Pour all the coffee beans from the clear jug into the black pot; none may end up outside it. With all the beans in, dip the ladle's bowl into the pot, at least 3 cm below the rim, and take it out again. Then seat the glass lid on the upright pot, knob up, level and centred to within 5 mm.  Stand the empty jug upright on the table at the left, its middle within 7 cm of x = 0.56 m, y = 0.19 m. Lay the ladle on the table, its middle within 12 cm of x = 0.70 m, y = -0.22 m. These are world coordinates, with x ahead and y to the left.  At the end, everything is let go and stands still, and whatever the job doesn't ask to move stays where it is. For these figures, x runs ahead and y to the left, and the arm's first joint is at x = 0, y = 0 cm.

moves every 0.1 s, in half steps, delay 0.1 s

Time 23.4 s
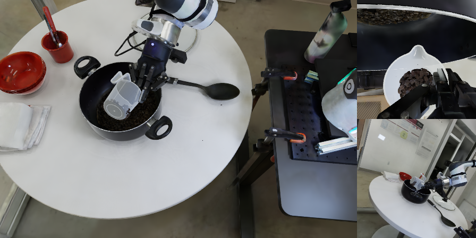C563 R474660345464544418589491456007e587557411

R478470508475510523493
R477468506487506519493
R480466504494502515493
R484466506497500513493
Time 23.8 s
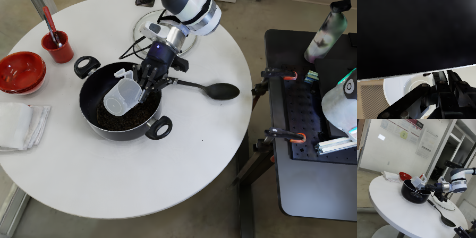C563 R473660345457531415587490452007e593568415

R488468507500500513493
R489470509500500510493
R494476508502500509493
R499486508
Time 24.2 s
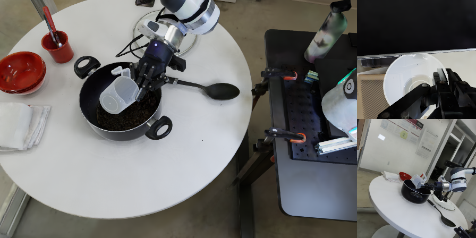C563 R471657345456529415588492452007e593569415

R504494505
R506498501
R506500498
R505500496
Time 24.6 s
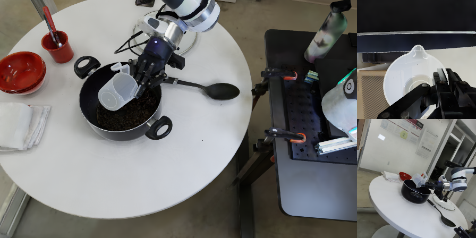C563 R471656346455528415588495452007e594569415

R505500496
R503502497
R504502499
hold
